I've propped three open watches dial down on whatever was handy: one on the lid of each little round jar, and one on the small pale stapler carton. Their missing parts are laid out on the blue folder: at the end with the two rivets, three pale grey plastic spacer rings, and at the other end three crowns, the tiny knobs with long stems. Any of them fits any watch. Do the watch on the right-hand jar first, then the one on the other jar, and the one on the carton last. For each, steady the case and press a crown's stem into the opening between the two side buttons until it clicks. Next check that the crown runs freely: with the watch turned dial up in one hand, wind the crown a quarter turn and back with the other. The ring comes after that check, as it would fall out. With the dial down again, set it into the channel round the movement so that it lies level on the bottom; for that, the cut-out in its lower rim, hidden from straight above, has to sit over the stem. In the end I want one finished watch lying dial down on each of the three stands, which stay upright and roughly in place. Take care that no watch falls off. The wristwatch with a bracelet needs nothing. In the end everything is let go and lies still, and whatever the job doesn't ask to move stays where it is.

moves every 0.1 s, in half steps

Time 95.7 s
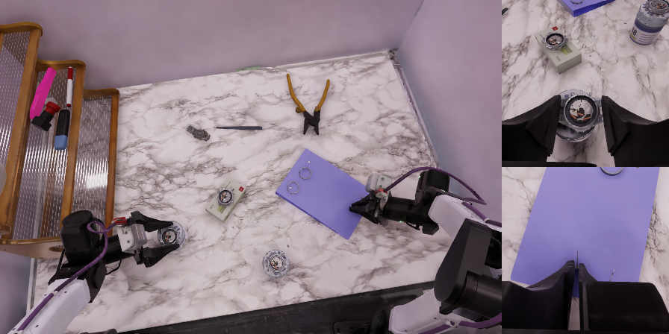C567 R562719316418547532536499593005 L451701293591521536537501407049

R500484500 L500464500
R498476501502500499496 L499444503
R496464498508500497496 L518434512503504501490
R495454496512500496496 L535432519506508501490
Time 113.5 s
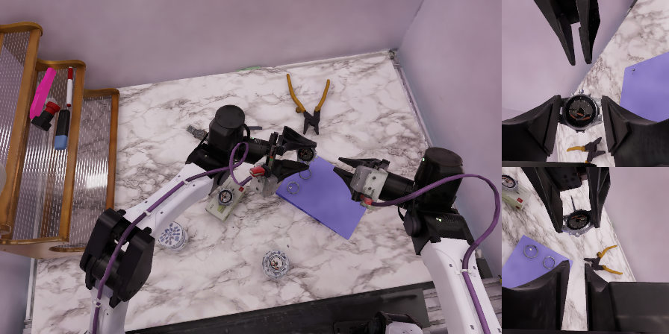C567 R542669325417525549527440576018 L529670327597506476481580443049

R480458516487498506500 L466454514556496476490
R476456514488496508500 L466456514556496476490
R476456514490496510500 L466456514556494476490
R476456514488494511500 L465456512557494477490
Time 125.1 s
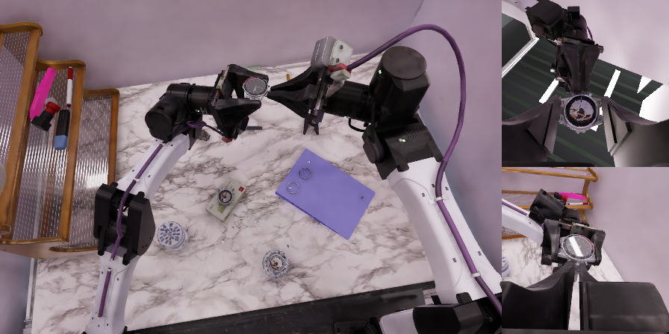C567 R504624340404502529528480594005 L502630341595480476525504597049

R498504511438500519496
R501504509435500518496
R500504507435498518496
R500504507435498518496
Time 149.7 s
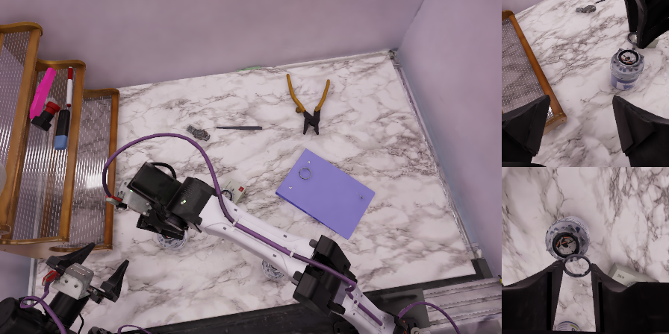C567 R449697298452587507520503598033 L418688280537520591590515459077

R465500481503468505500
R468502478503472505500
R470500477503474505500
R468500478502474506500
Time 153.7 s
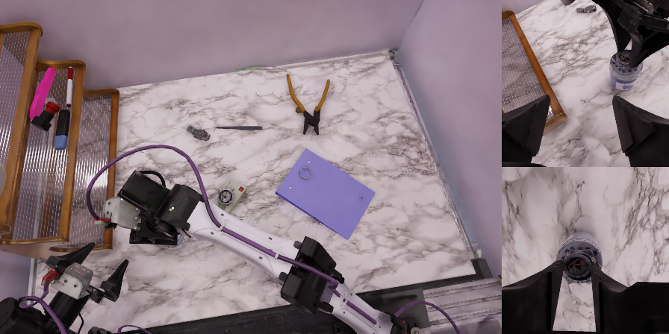C567 R442701294448586497496501600033 L418688280537520591590515460077

R508494502
R508494502
R507494503
R506494501
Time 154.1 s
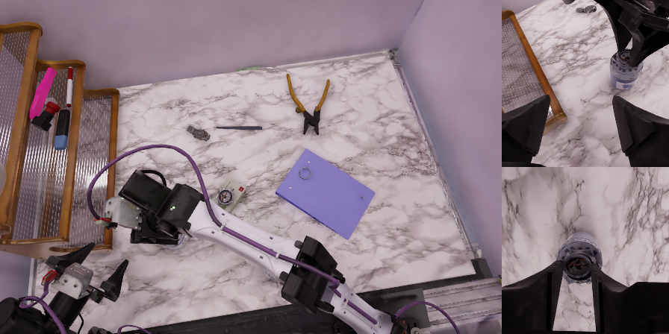C567 R443701295449586497496501600033 L418688280537520591590515460077

R506494501
R504494499
R504494499
R504494499
R502494499
R500494500
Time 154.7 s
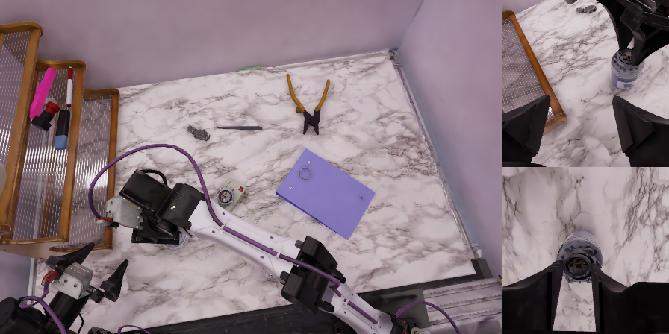C567 R443701295450586497496501600033 L418688280537520591590515460077

R497494499
R497494499
R497494499
R496494501
R496494501
R496494501
R496494501
R496494501
R496494501
R496494501
R496494501
R496496501501498502500
R497494502
R499494503
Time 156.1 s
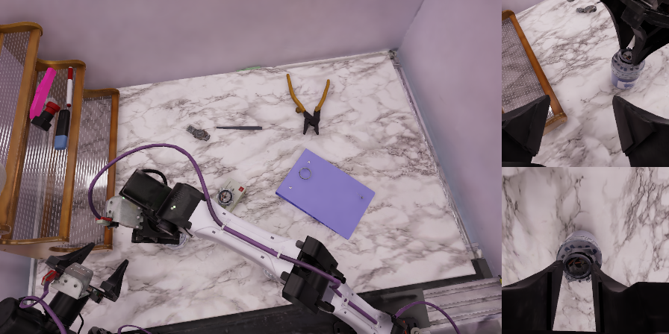C567 R444700295449586497496501600033 L418688280537520591590515460077

R502498503
R504502502500496500500
R504502502
R504504502
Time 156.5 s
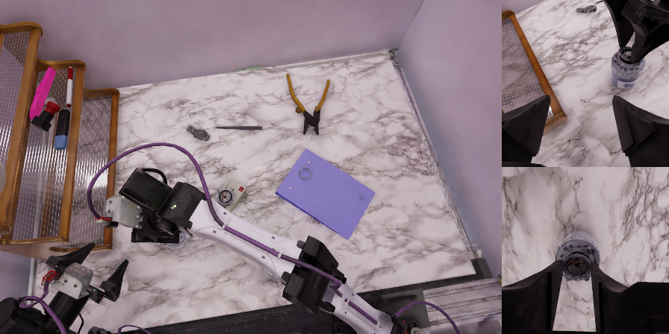C567 R443700295449586498495500600033 L418688280537520591590515460077

R503504501
R503506498
R503504498
R503506498
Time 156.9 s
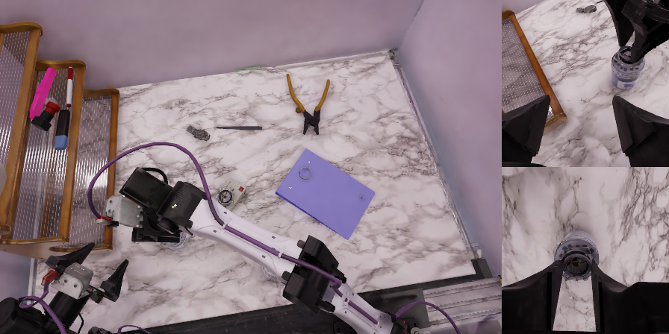C567 R444700296449586498495500600033 L418688280537520591590515460077

R502506496
R503506498
R502506496
R503506498
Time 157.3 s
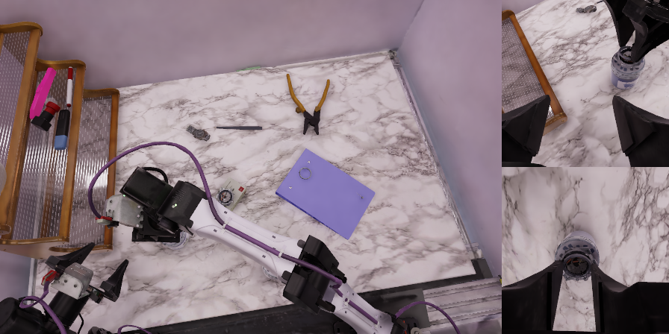C567 R444700295449586497494500600033 L418688280537520591590515460077

R502506499
R502506499
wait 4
R503504501
R504506499
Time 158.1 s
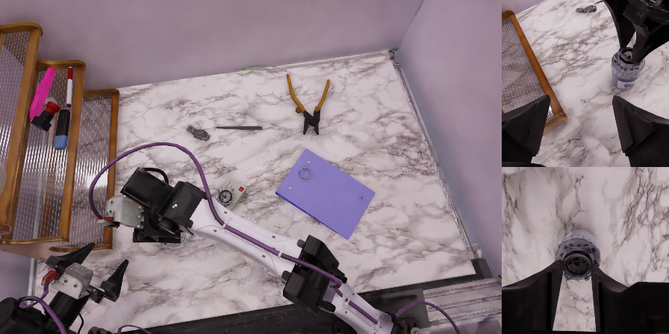C567 R444701295450586496494501600033 L418688280537520591590515460077

R503506501
R499502503
R498502504
R496502505
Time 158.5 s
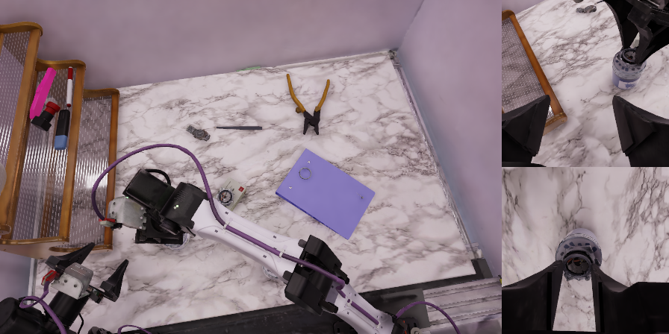C567 R445701295450586496494501600033 L418688280537520591590515460077

R496502505
R496502505
R496502505
R496504505
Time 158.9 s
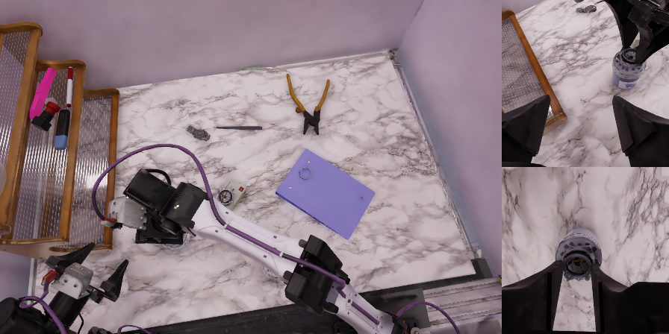C567 R445701295450586496494501600033 L418688280537520591590515460077

R496502505
R495502503
R496502505
R498504504
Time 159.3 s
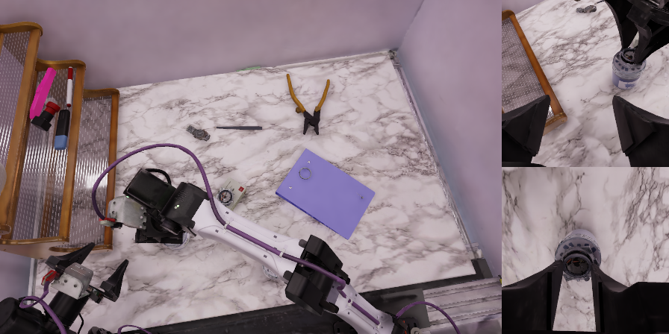C567 R445701295449586496494501600033 L418688280537520591590515460077

R498504501
R498504501
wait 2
R500502500
R502502499
hold
R503502498
R503502498
R505502497
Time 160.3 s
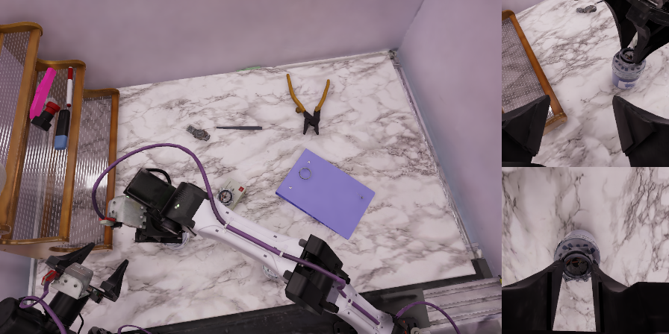C567 R445701295449586497494500600033 L418688280537520591590515460077

R506504498
R505504497
R505502497
R506502498
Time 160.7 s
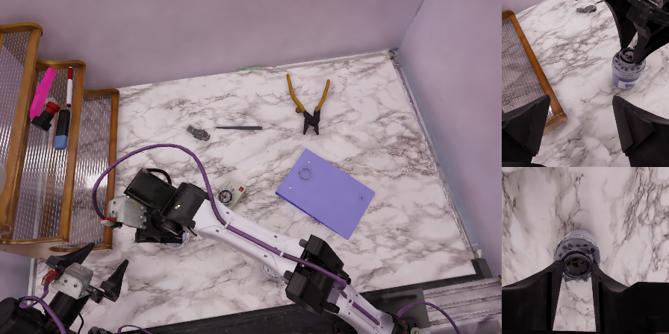C567 R445701295448586497494500600033 L418688280537520591590515460077

R505502497
R505502497
R506502498
R506502498
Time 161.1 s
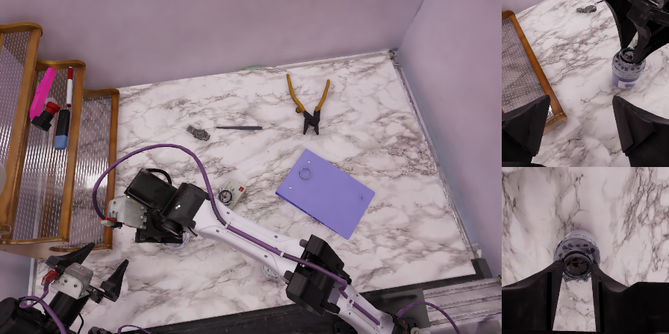C567 R445701295448585497494500600033 L418688280537520591590515460077

R506502498
R505502497
R503502498
R503502498
R504502499
R504502499
R503502498
R503502498
R503502498
R504502499
R503502498
R503502498
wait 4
R500500500
R500496500
R500492500
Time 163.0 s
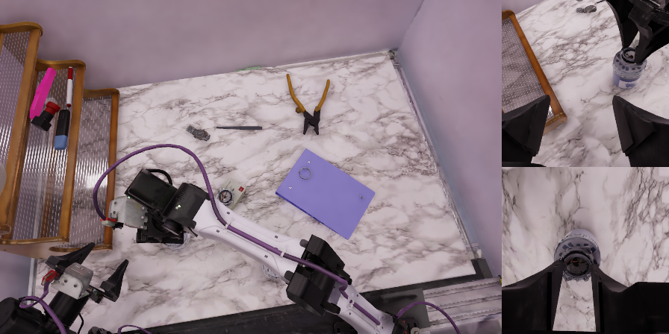C567 R445701295449586497494500600033 L418688280537520591590515460077

R497490499
R496486501
R490484500
R482482503503498508500
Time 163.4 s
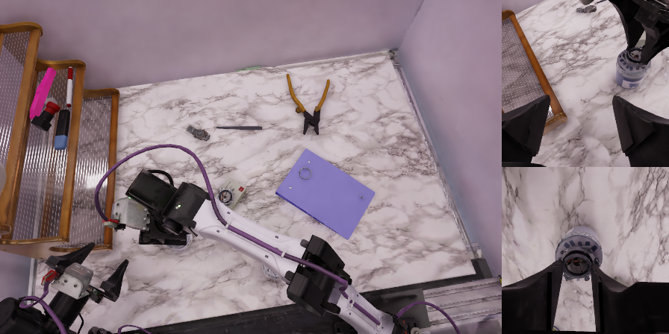C567 R448702294453588495494502600033 L418688280537520591590515460077

R476484504504498509500
R472484509504500509500
R472484509504500509500
R472484509504500509500
